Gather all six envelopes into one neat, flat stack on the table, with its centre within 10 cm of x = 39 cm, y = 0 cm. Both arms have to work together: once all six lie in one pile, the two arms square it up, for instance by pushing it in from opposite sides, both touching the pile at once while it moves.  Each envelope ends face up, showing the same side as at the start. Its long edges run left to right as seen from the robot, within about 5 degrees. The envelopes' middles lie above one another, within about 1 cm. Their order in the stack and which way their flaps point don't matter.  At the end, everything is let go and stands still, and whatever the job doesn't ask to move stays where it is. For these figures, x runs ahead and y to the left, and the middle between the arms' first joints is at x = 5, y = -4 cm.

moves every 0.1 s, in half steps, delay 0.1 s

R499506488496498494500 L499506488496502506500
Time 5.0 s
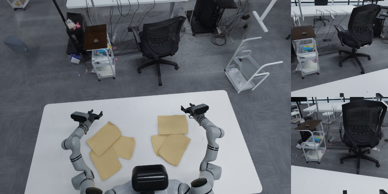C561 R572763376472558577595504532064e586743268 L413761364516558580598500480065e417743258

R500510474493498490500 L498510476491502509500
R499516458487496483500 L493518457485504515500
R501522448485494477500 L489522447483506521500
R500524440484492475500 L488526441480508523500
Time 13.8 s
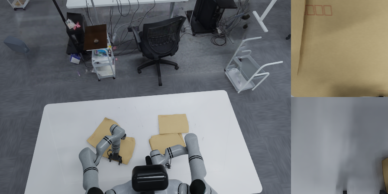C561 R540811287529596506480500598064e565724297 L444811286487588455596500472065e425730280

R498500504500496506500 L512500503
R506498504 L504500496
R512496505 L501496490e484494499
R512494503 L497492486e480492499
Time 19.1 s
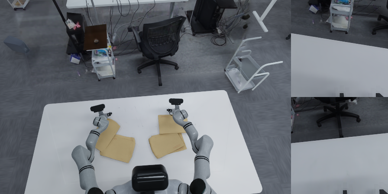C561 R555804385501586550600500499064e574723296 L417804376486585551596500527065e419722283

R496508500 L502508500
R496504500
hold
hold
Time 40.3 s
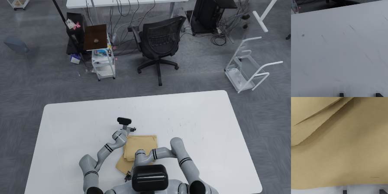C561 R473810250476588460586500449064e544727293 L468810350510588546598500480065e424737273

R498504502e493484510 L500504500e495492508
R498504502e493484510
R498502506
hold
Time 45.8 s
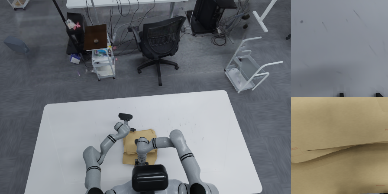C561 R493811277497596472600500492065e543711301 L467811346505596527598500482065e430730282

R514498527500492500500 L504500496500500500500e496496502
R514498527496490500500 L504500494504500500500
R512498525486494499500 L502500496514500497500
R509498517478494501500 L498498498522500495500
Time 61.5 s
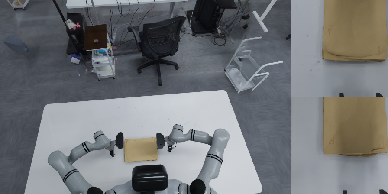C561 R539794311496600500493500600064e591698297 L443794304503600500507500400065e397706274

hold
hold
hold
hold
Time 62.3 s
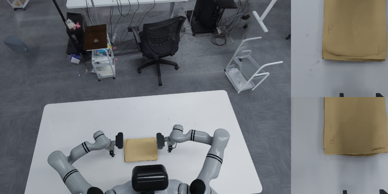C561 R539794311496600500492500600064e591697297 L443794304503600500507500400065e397706274

hold
hold
hold
hold
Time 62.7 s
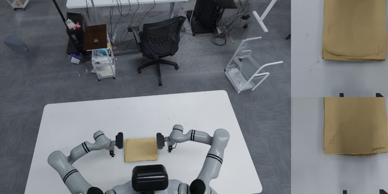C561 R539794311496600500492500600064e591697297 L443794304503600500507500400065e397706274

done
